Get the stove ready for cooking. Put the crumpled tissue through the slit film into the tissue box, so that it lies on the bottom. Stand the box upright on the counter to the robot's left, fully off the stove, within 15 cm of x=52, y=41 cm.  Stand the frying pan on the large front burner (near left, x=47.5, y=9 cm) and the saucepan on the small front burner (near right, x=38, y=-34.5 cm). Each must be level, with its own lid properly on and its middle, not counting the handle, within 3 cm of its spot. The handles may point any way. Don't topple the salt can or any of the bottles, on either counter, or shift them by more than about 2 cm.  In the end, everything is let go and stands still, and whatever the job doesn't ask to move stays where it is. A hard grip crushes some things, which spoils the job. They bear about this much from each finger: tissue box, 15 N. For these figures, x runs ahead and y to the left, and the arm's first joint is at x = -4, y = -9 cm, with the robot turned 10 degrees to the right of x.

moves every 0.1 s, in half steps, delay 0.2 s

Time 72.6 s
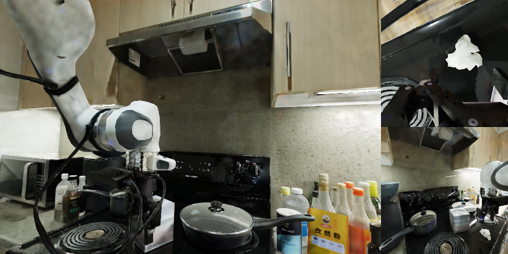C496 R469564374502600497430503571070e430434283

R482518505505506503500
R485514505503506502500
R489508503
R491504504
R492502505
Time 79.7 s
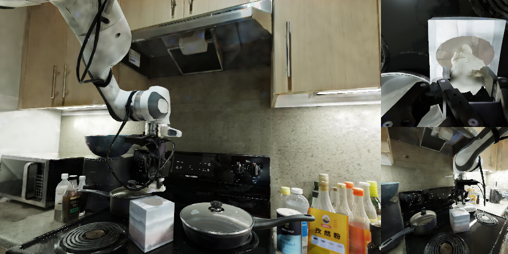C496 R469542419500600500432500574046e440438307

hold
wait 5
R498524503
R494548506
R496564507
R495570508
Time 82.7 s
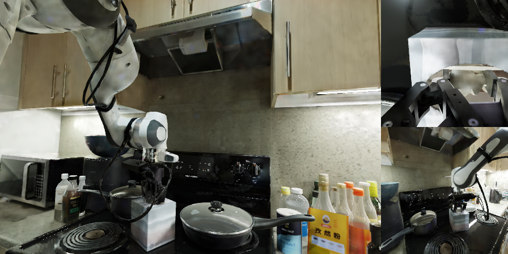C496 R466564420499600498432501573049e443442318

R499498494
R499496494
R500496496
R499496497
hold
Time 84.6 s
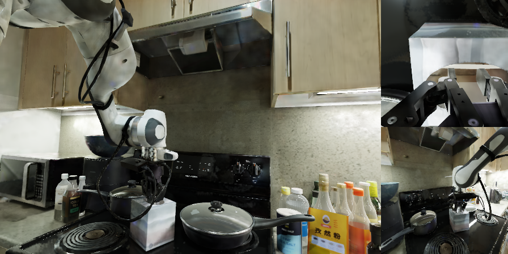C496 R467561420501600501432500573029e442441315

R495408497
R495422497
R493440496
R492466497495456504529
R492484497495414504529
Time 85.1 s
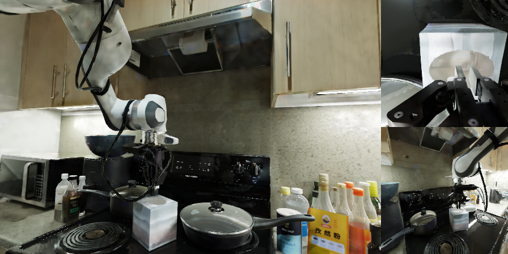C496 R467548420502600502432500574014e440439310

R492494497493380503526
R491496499493366503517
R491496499493360503509
R493496500495358504500
R494496501495356504500
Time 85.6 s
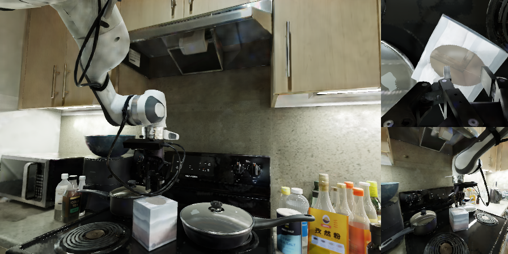C496 R467545420503600502403502524043e439438308

R497496501495356504500
R481498486497394501500
R468500475499434497500
R459500467503462495500
R469498471504478493500
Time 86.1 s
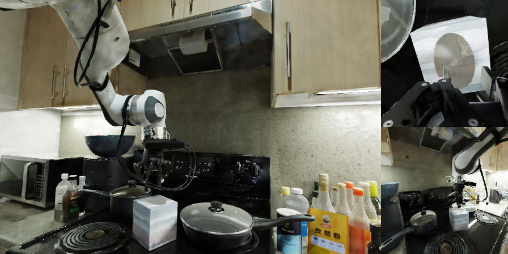C496 R466545419503600502416503446044e439438308

R476498471507484493500
R483498475507488493500
R484500476505488492500
R485500479504488493500
R486498482504490493500
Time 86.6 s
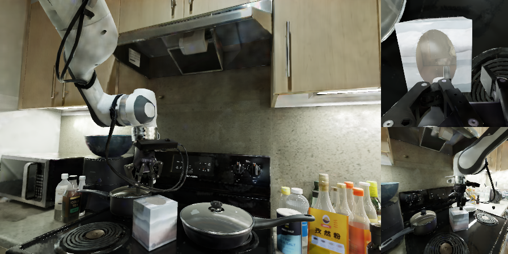C496 R460546415505600505423507437044e436436302

R486498484504490493500
R488498485505490492500
R490498486504490493500
R494498491503492495500
R497496493502494494500
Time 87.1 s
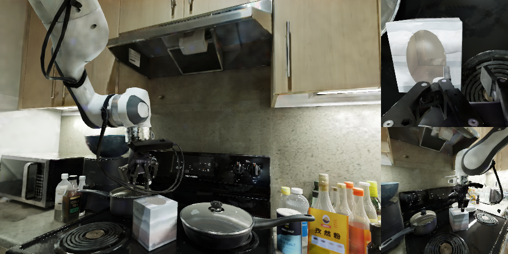C496 R457546412507600507425510434044e434436298

R501496498500494496500
R500498500500494496500
R501498503502494497500
R501498503502494497500
hold
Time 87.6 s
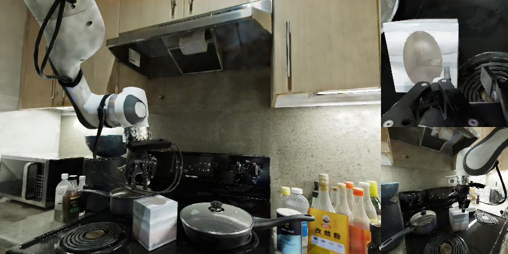C496 R457546410508599508426511434044e433435297

hold
hold
hold
hold
hold
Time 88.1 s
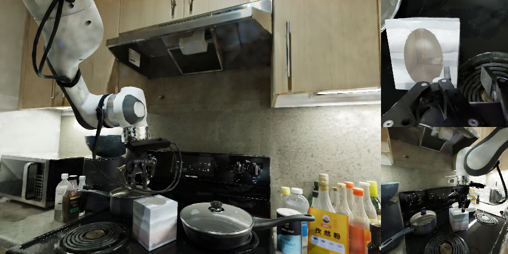C496 R457546411509599509428513432044e433435296

hold
R515504507
R527506517500498500500
R526536519
R520564520
R513582520
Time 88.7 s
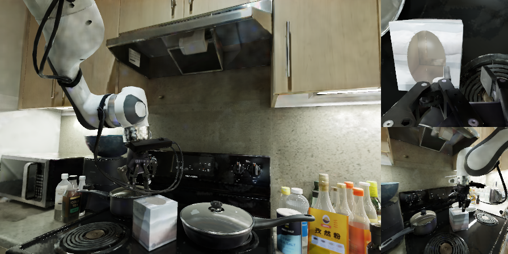C496 R459546411510599509428514431044e433435297

R508588517
R507570516
R506550513
R505530510
R502522508
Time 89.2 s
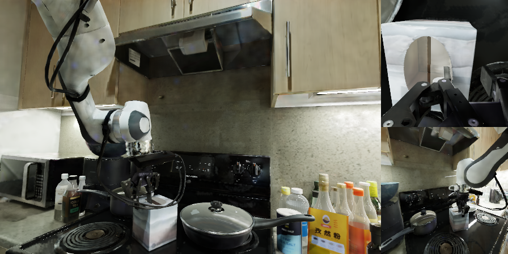C496 R461557413510599510430514430044e436437303

R501516506
R501514506
R501514506497504501485
R501514506497504501485
R501512506497504501488
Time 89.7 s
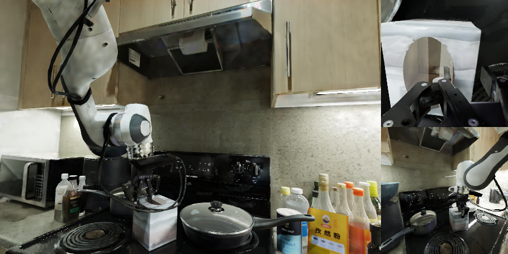C496 R461559413509599510430514430042e437437305

R500508507
R500502507
R498500506
R498498503
R496496502
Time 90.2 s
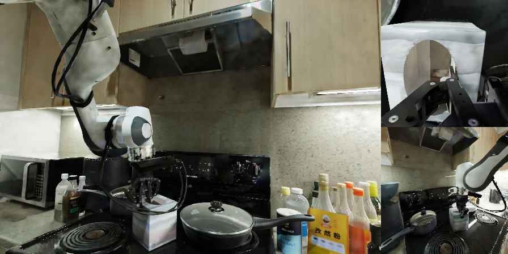C496 R462561414509599509429513431029e438438307

R497496501
R498496499
R499496497
R502484497
R502472497
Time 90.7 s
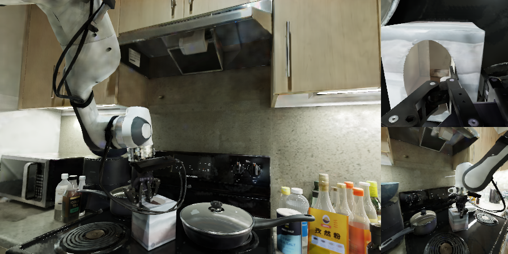C496 R461561414509599509429513431029e438438307

R500436496
R500402493
R496414491
R493438489
R490470486
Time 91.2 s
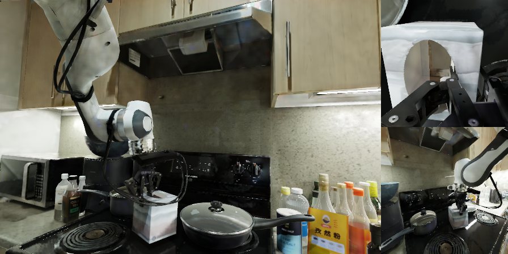C496 R462554415511599508429513431029e437437305

R489492488498498506500
R490498489498498506500
R490498489500498507500
R492498490
R495496492
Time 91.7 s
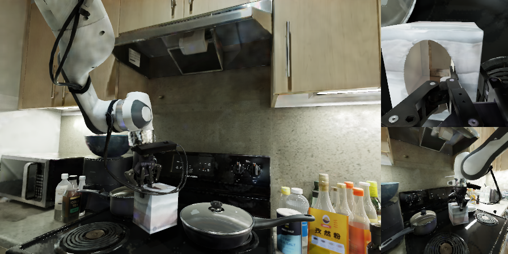C496 R462548415511599508428514431029e436436302

R498496492
R500498493
R502498494
R500500496
hold
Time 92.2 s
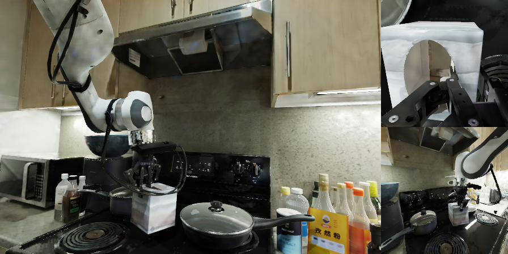C496 R461548414509599509429512431029e435436301

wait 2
R502500504
R502500504
R502500504
R502500504
R502500504
R502500504
R502500504
R500500504
R500500504
R500500504
R471500505500498500500
R441498508500494500500
R419498508500492500500
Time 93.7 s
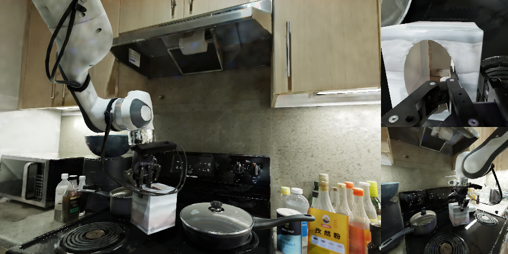C496 R461548413509599508429512431029e435436300

R410498507500494500500
R406496507500496500500
R404496506500496500500
R420496504
R417496504498496499500
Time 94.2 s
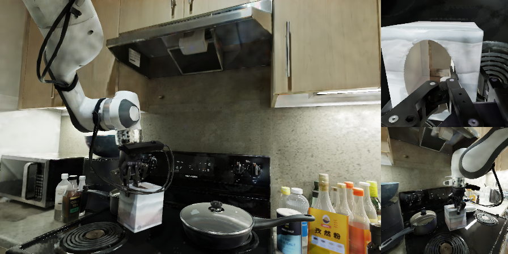C496 R448548416508599509434512426029e433436301

R414494505498496499500
R405494509498494499500
R425496507
R425498507497498498500
R421500509497498498500
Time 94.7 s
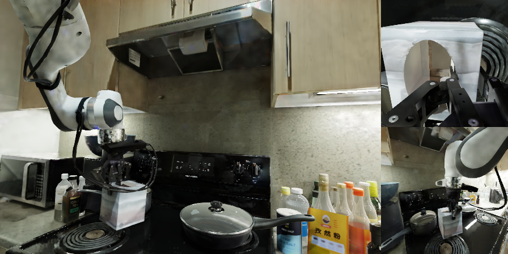C496 R432547417507599511438513423029e431436301

R420502511497496498500
R413502511495496497500
R410502512495494497500
R426504512496496495500
R427504515496496495500
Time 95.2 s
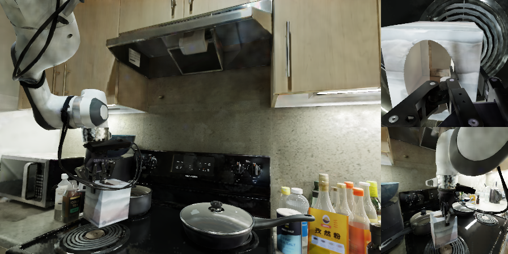C496 R416546419505599512441512420029e429436302

R422504515497496493500
R432504514497496493500
R425504514495496492500
R422504515494496494500
R431502516496496495500
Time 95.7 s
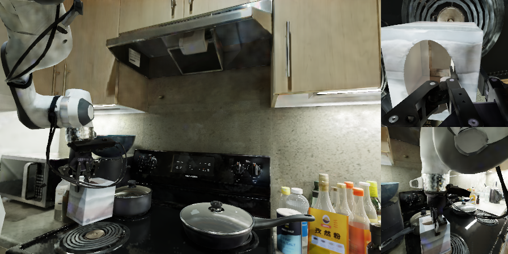C496 R401546421504599512445513417029e428437306

R426504517496496495500
R423504518497496493500
R421506516497496493500
R414508519497494493500
R412510523497494493500
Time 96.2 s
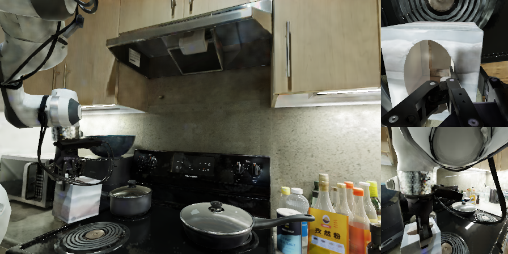C496 R387546423504599512450512414029e427439311

R420512523497494493500
R417518526497494493500
R417524530497494493500
R434522527499498494500
R436528531499498494500
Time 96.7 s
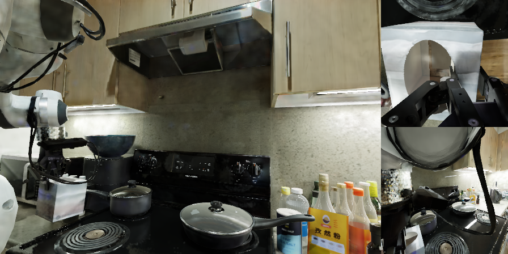C496 R371547425503599512455512411029e425443319

R436534533499496494500
R435544539497496493500
R435554544497496493500
R439566549500496493500
R442576551500496493500
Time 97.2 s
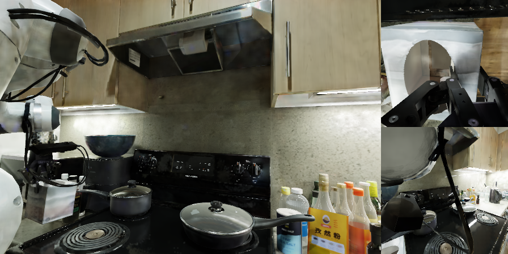C496 R358551430502599512460512409029e422449329

R450574549500496493500
R463582540500498493500
R474586533502500494500
R485566524502502494500
R491550518503504495500
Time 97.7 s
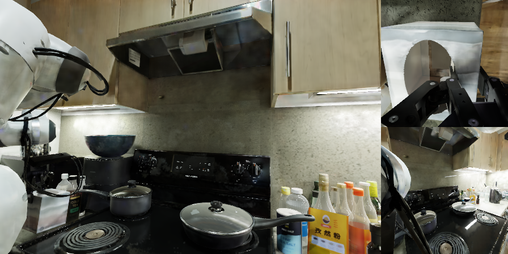C496 R349563436502599510465510407029e418458340

R495534516504504493500
R496522514506504494500
R495518511506502494500
R496514510506502494500
R496512510506502494500
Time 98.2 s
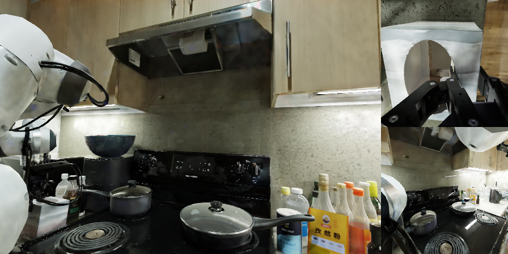C496 R348571437502600509465509407029e417463344

R496512510506504494509
R497512508506504494509
R499512509504504493506
R498512506503502495500
R498508506
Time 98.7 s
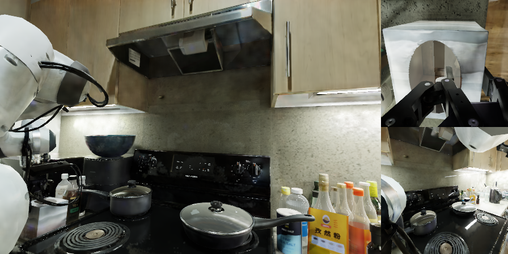C496 R348571438503599510465510407038e416463344

R500504504
hold
hold
hold
hold
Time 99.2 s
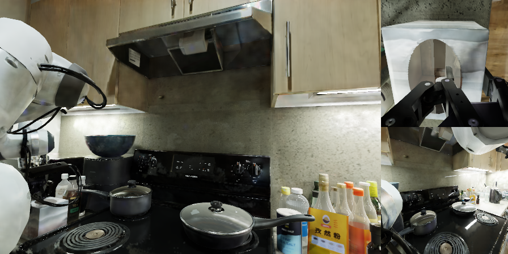C496 R347572439504599512464512408038e415464345

R502488497
R502476497
R502444497
R503414495
R502420489
R502440482
R502466478
